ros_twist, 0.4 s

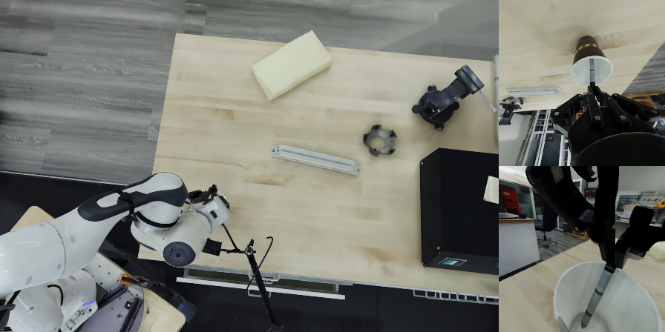R 495 -204 133, 55 22 -81, -35 94 2, 13. Camera 352 -442 1355, 22 15 -96, 57 -82 0

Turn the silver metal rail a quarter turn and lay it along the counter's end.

twist: {linear: {x: 0.001, y: -0.001, z: 0.000}, angular: {x: 0.00, y: 0.00, z: 0.00}}
gripper: {position: 0.035}
